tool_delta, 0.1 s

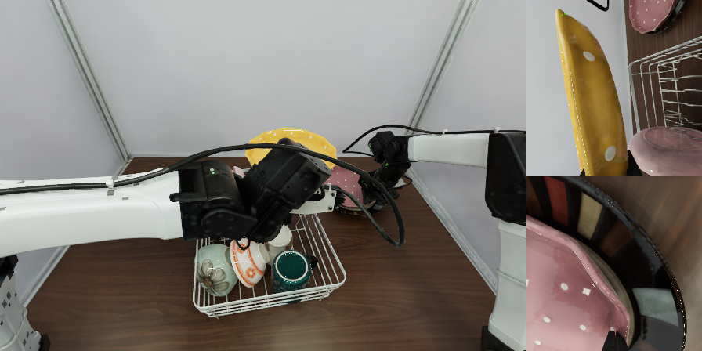R 328 541 530, -8 97 22, 38 23 -89, 0. L 40 303 358, 24 40 89, -9 92 -39, 16. Camera 582, 0 63 77, 100 0 0

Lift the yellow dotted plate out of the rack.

R498512496497499499500 L500500500500500500484
